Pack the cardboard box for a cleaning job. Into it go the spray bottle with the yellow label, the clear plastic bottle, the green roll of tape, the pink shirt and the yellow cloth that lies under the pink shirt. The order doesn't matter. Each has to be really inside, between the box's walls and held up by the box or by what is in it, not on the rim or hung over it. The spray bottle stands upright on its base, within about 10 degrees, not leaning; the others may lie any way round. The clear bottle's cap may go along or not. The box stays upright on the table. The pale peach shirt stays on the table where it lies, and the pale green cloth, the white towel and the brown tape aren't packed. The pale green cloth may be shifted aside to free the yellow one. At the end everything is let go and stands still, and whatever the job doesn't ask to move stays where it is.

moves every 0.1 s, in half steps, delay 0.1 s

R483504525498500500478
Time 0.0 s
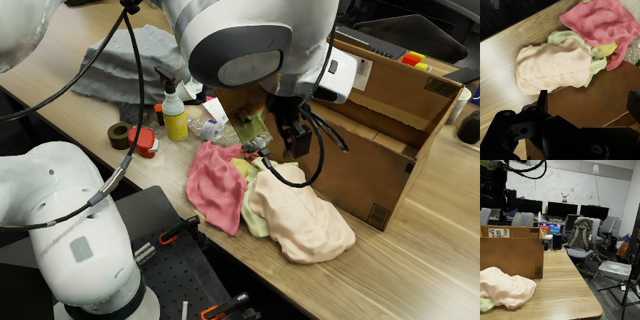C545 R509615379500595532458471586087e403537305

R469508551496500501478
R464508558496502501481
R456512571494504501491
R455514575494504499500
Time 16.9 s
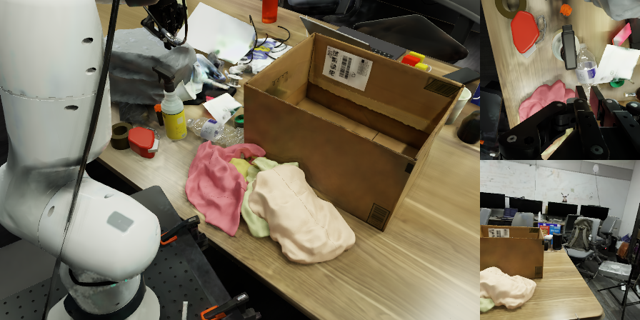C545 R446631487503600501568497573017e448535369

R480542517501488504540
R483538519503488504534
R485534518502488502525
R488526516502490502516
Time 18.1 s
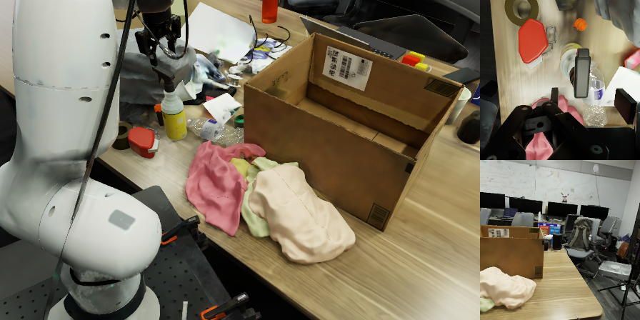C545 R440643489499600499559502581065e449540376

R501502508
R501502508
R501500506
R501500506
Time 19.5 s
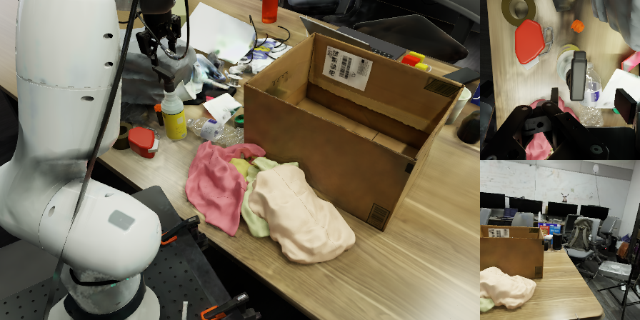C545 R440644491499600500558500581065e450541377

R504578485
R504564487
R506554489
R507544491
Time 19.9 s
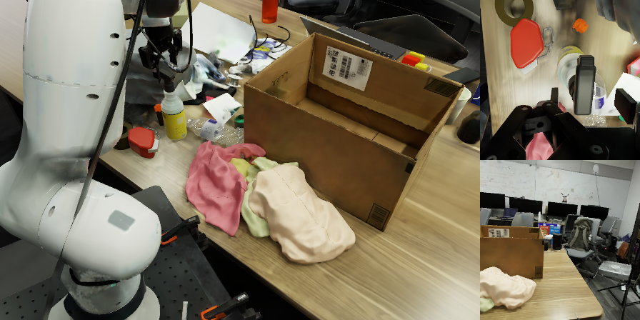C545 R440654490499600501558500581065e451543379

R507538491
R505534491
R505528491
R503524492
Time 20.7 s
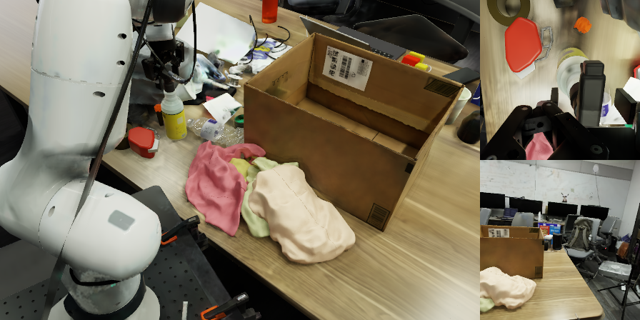C545 R440662490498600501559500581065e453545382

R505514491
R505508491
R505504491
R503502492
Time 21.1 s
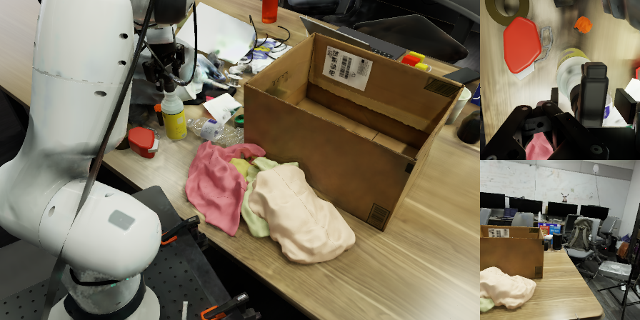C545 R440664490498600501559500581065e453546383

R503502492
R503502492
R503500492
R503496493
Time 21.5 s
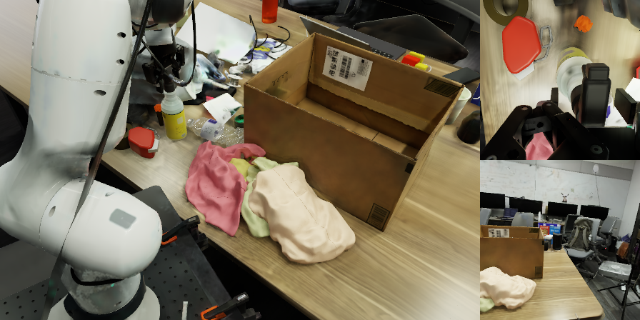C545 R440665490499600501559500581065e452546383

R503494493
R503492495
R501494496
R500496498
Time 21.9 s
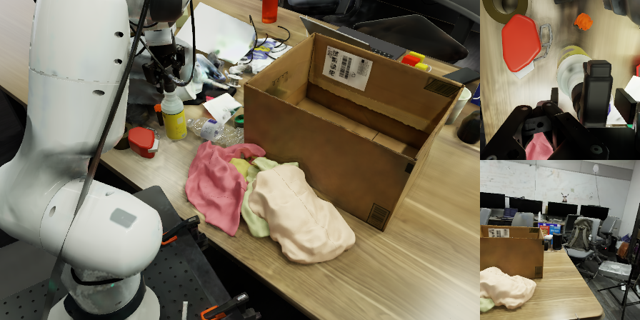C545 R441665489500600501559499580065e452545383

hold
hold
hold
hold
R498502500498500502460
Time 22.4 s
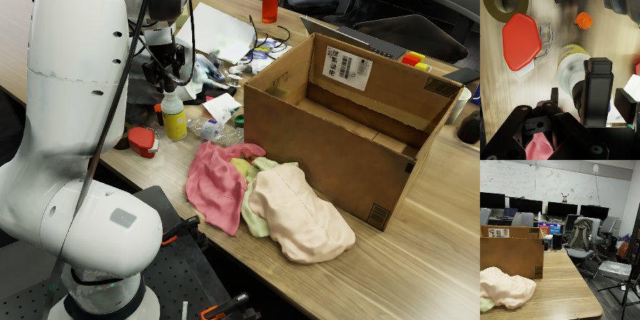C545 R441664489501600501559499580065e451545382

R500502500498500502460
R500502500498500502460
R498502500498500502460
R500502500498500502460
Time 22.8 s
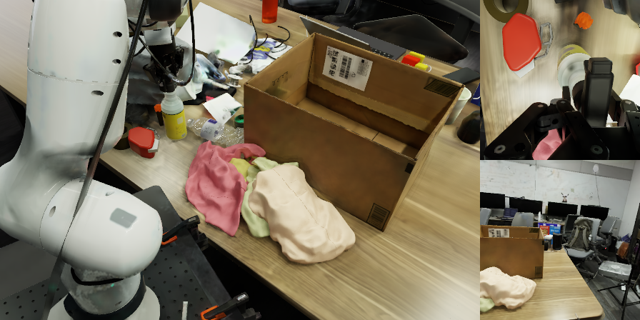C545 R441664489501600501559499580037e451545382

R500502500498500502467
R498502500498500502469
R498502500498500502469
R498502500498500502470
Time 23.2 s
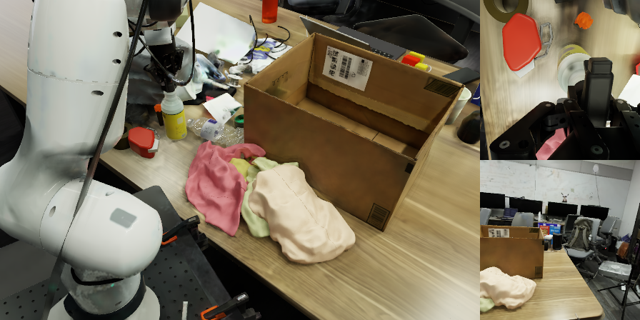C545 R441664489500600501560499580030e452545382

hold
hold
hold
hold
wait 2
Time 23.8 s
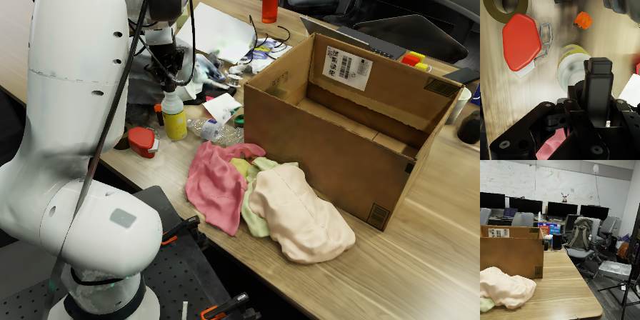C545 R441664489500600501560500580030e452545382

hold
hold
hold
hold
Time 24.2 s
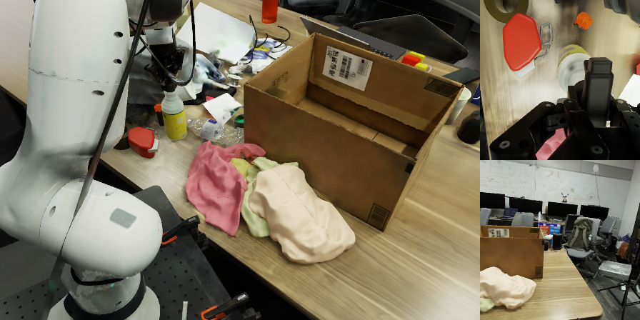C545 R441664489500600500560500580030e452545382

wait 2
R498468500
R498432498
R502384500
R511340508506502497490
R518354510507502495490
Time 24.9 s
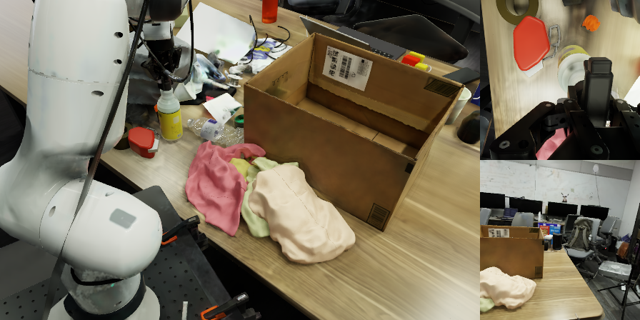C545 R439660488497600497559504581030e451544381

R529342506509502493490
R535338501507502493490
R549326501507504495490
R543360504507504495490
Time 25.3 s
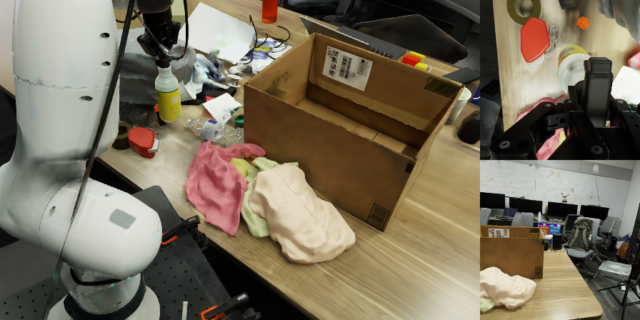C545 R440641488498600497560503580030e449540376

R551356505507504495490
R557354504507502495490
R566338506506502497490
R556366508508504497490
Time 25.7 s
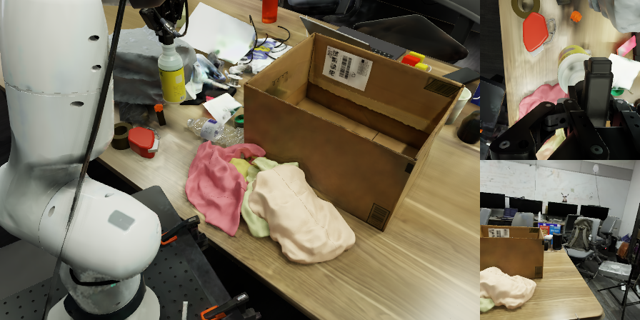C545 R446624488498600497560503580030e448537372

R567364504508504497490
R579364498507504495490
R603362487507504495490
R587388489507504495490
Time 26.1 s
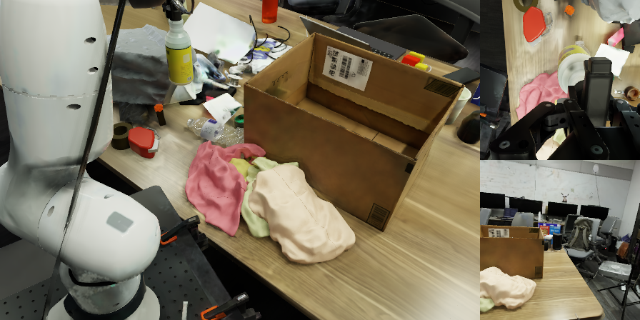C545 R454608488498600497560504580030e449536370

R599392483507504495490
R596412478507504495490
R601424475507506495490
R607432470507506495490
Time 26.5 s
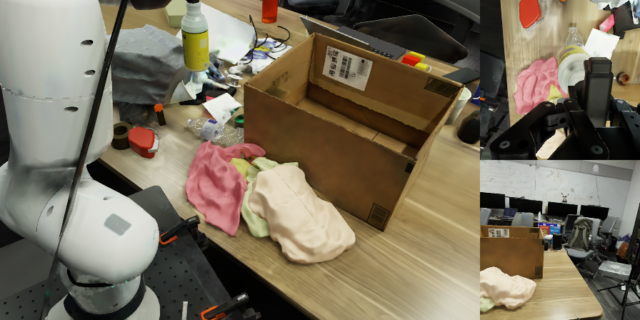C545 R466597485498600497560504580030e451536368

R585442475507506495490
R585450471507504495490
R586456467507504493490
R595460462507504493490
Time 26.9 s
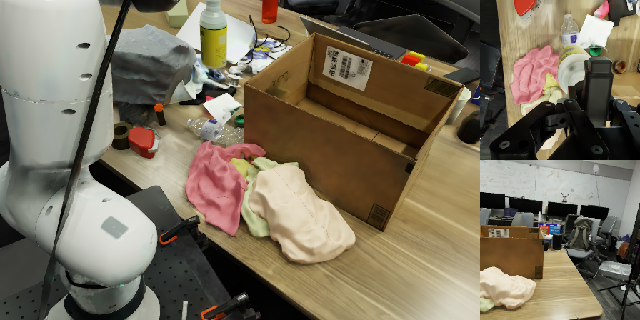C545 R478593482497600498561504579030e454535367

R582462466505504493490
R585464461505506493490
R587466459505506493490
R597466457507506493490
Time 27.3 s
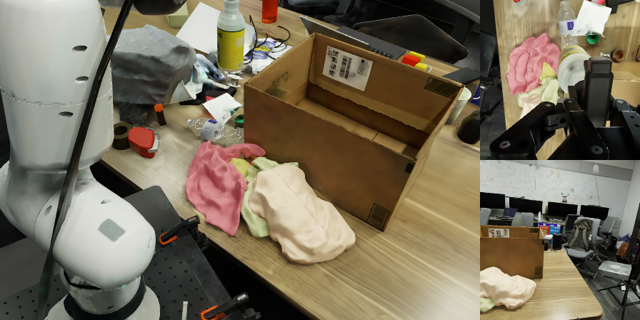C545 R489593478497600497561504579030e456535365

R581464462507504493490
R585466459507504493490
R587466459507504493490
R595466456507506493490
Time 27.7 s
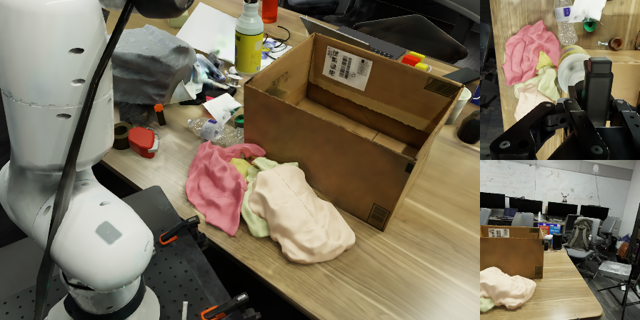C545 R500592473497600498561504579030e458535364

R579466462507506493490
R583466461507506493490
R588464463507504491490
R597464459507504491490
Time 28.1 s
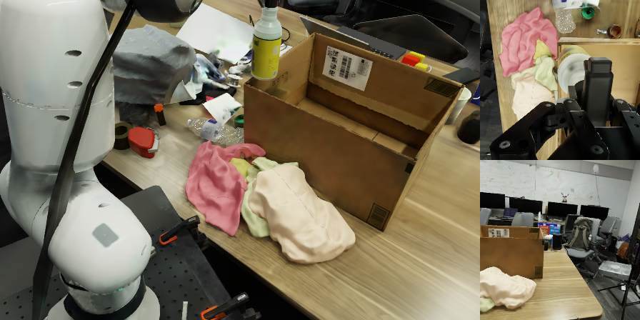C545 R511593468496600498562504578030e460535363

R582462468507504491490
R588464467505506493490
R590466468505506493490
R600468467505504493490
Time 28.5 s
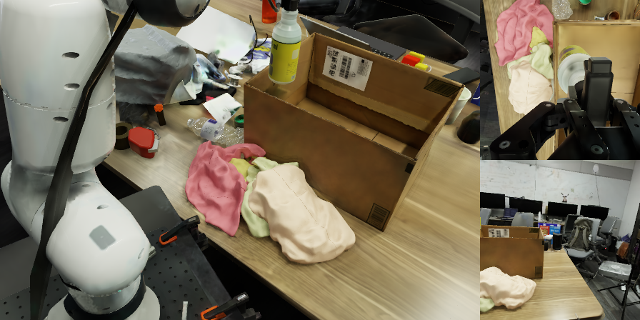C545 R522592462497600498562503578030e462535362

R587470475505504493490
R589470473505504493490
R591470472505504493490
R600468467505504493490
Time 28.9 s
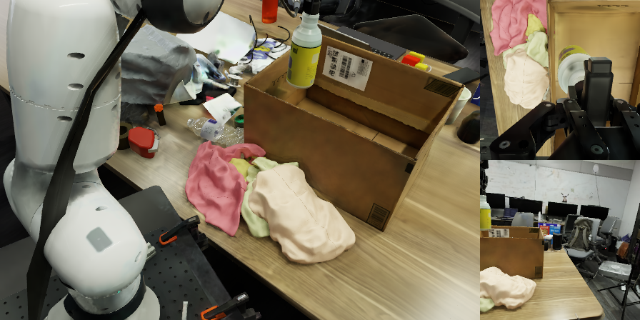C545 R533592458497600498563503578030e466537362

R587468473503506493490
R591472472503506493490
R593478472503504493490
R601480469503504492490
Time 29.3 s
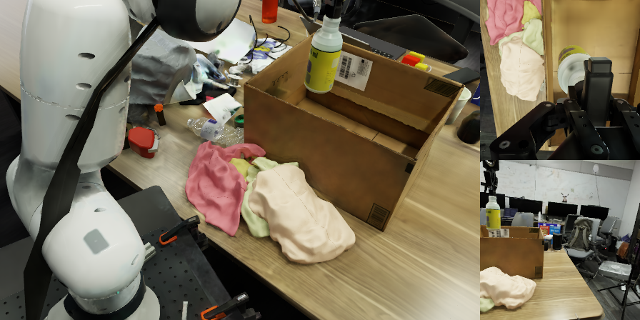C545 R544592453497600499563503578030e470539363

R587480473503504492490
R587488471503506492490
R588496469503506492490
R594502466503504492490
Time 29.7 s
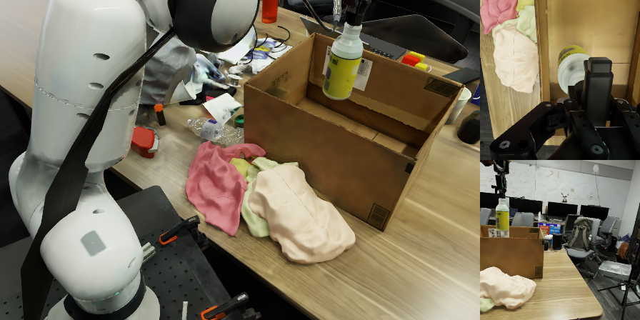C545 R555595449497600499563503577030e475542364

R581498472503504492490
R581508474505504491490
R579516474505504491490
R585526473504504489490
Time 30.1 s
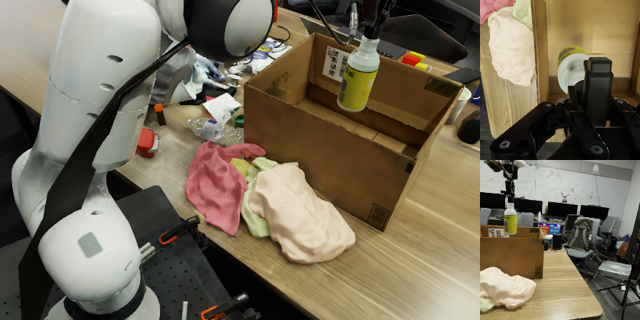C545 R564600444495600498564504577030e480545364

R574516479504506489490
R572524479504506489490
R568532480504504487490
R569542476504504487490
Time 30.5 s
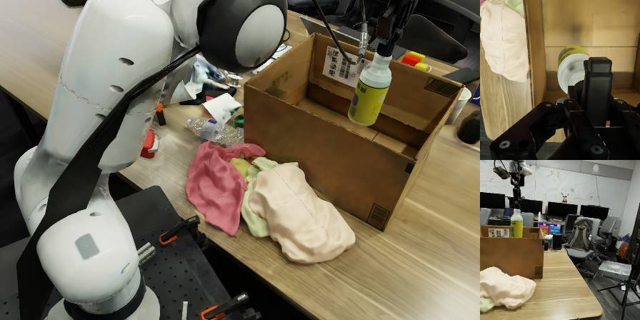C545 R572608440495600499564504577030e484548364

R557530477504504487490
R553538474502504490490
R551542474502504490490
R553550474502504490490
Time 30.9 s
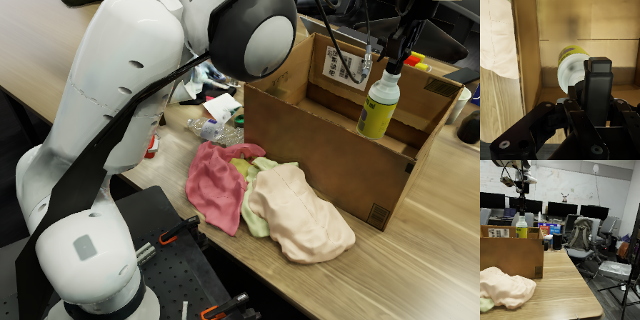C545 R578618438495600499565504576030e487551364

R545538477502504488490
R543542477502504488490
R539546478502504488490
R539554478502504490490
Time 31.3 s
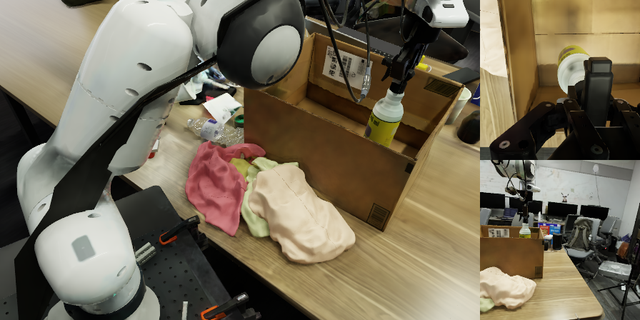C545 R582629436495600499565504576030e489553365

R536540481502504490490
R534546483502502490490
R530550485502502488490
R528558486500502488490
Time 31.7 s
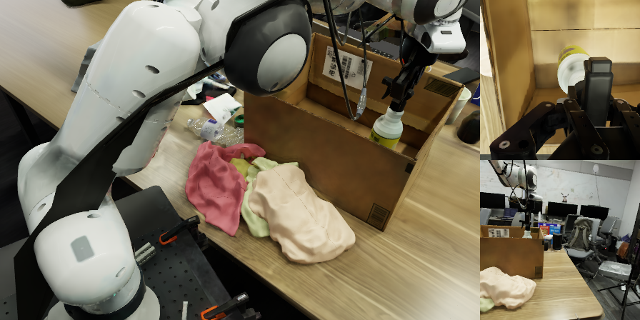C545 R585641434495600500565503576030e491556365

R524542486501502490490
R525538488501502490490
R523530491502502488490
R523524493502502488490
